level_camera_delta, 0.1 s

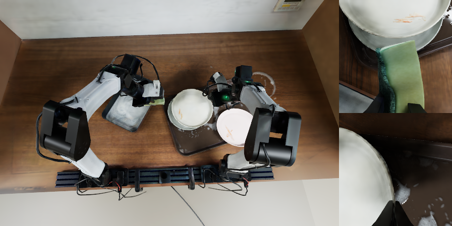R 177 770 375, -49 82 31, 82 30 49, 2. L -73 730 336, 57 82 -3, -4 -1 -100, 18. Camera 843, -1 93 36, 100 1 0

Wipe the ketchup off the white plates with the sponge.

R491493493499512499498 L500500500500500500494
